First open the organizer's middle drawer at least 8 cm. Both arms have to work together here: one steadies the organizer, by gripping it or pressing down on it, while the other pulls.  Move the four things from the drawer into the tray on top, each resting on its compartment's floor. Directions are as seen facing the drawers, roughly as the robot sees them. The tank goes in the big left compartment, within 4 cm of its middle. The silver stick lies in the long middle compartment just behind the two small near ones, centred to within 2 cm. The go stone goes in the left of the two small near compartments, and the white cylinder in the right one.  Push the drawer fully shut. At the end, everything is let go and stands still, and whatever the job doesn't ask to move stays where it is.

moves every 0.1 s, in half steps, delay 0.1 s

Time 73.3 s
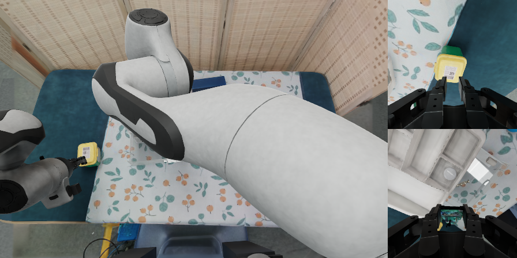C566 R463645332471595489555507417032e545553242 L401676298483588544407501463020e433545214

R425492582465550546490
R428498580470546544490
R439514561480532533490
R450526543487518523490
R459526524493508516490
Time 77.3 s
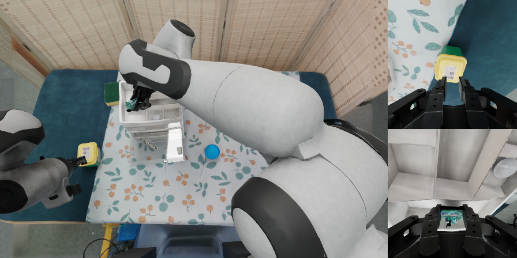C566 R451658347445582484529500404032e543566261 L401676298483588544407501463020e433545214

R486510505
R486508505498500500514
R486506505498500500508
R486506505498500500508
R486506505
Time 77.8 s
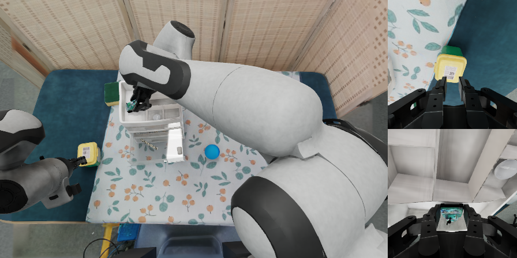C566 R451659347445582484529500404039e543566261 L401676298483588544407501463020e433545214

R491486510
R497464512
R507440510
R518420503498502496500
R550432465501504480500
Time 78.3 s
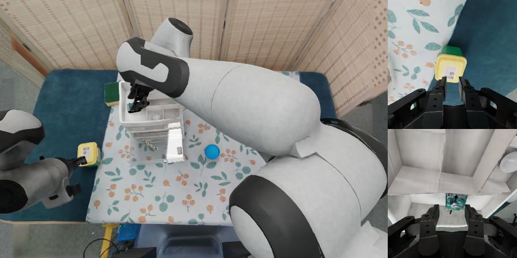C566 R449655348444581484529501404040e542565260 L401676298483588544407501463020e433545214

R580450428504508464500
R612472390507510446500
R632488357509512436500
R643508344512514431491
R649522344514516427491
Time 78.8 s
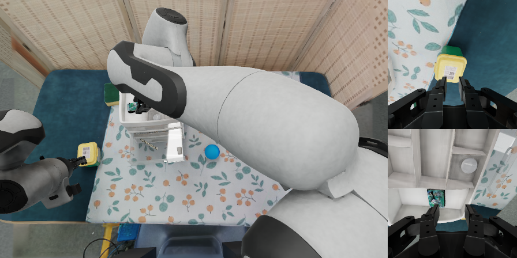C566 R461649335466593488525497403040e544556248 L401676298483588544407501463020e433545214

R641554367516518427492
R632582391516516429500
R612610424516516435500
R595628449513514441500
R576626472513512451500
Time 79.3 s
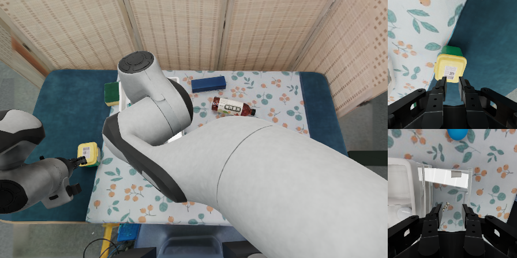C566 R479661316504600496516495401031e545550234 L401676298483588544407501463020e433545214

R559620487510510458500
R540596504508506472500
R525572515507504482500
R517540519507502490500
R515514521506502494500
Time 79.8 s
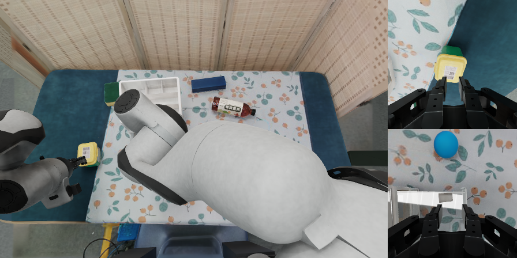C566 R486682311523597498511495401031e540554241 L401676298483588544407501463020e433545214

R511496519508502494500
R511490517508502494500
R511490515508502494500
R511492513506500494500
R512494509504500494500
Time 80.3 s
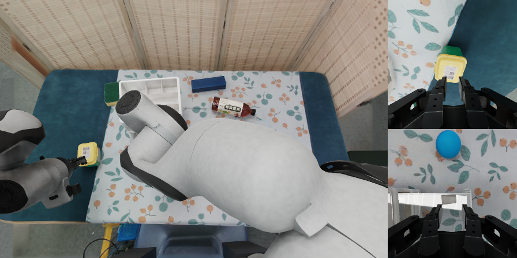C566 R486682313524597499510496401031e540554243 L401676298483588544407501463020e433545214

R508496504
R506496500
R504496498
R502496498
R502496498
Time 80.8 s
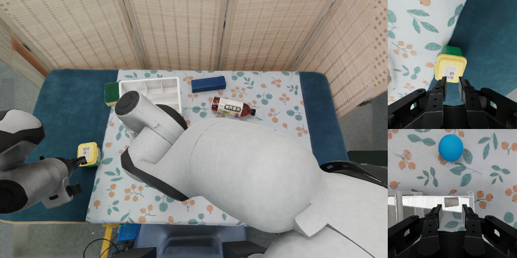C566 R487682314526597501510498401031e540554243 L401676298483588544407501463020e433545214

hold
hold
hold
R502508500496498504505
R502516500494498508505
R504526500489496511500
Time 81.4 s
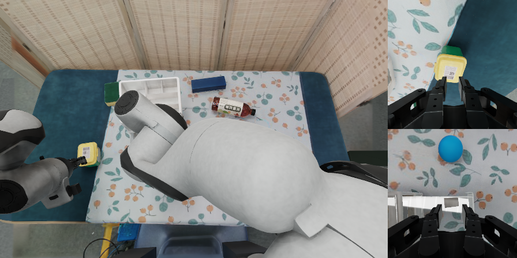C566 R487681314526597500510498401034e540555243 L401676298483588544407501463020e433545214

R502534500485494517500
R500544498485496517500
R500552498487496513500
R498548496489498511500
R494542492491498510500
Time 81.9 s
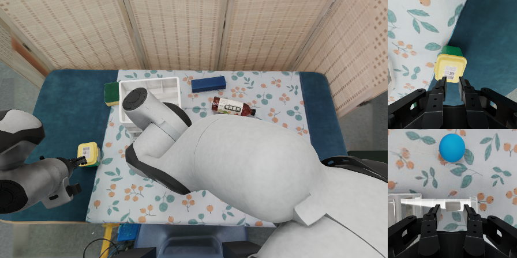C566 R489684315523597497512494401036e540555244 L401676298483588544407501463020e433545214

R492534494493498510500
R494528496493498510500
R494522496495500510500
R496520496495500510500
R496518496495500510500
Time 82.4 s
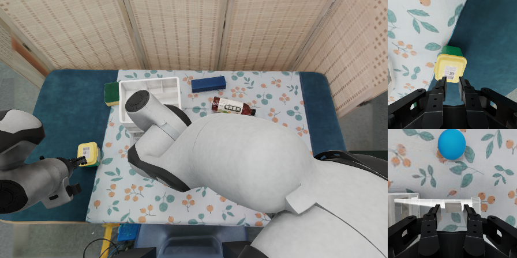C566 R489687315523597496512493401036e539556246 L401676298483588544407501463020e433545214

R496518494494500508500
R496518494494500508500
R496518494494498508500
R496516494496498508464
R498512496496500506464
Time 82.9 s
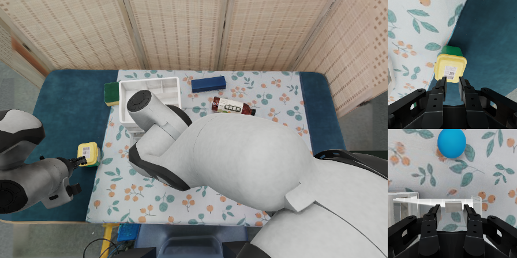C566 R489688315521598495512493401036e540557247 L401676298483588544407501463020e433545214

R498508494498500504465
R496504496498500502475
R496504494498500500475
R496504494500500500475
R496504494
